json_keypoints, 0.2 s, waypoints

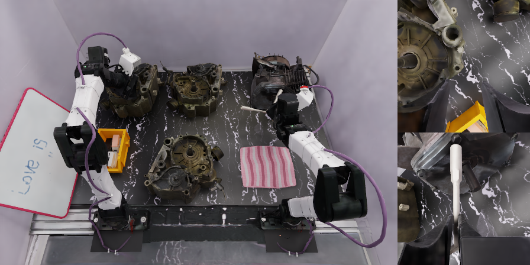R 404 -282 163, 87 -21 -44, -43 -77 -48, 8. L 453 288 200, 52 -42 -74, -63 -77 0, 40. Camera -183 18 949, 51 0 -86, 0 -100 0
{"right": {"points": [299.1, -257.0, 215.5, 409.9, -271.5, 169.4, 397.9, -293.1, 156.0]}, "left": {"points": [390.5, 338.5, 289.4, 433.8, 264.5, 200.2, 471.7, 310.7, 200.4]}}

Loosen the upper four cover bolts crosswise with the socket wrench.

{"right": {"points": [300.3, -257.4, 216.1, 409.4, -276.0, 168.4, 400.8, -291.6, 159.2]}, "left": {"points": [390.0, 338.0, 290.1, 433.3, 264.5, 200.5, 471.4, 311.4, 200.8]}}
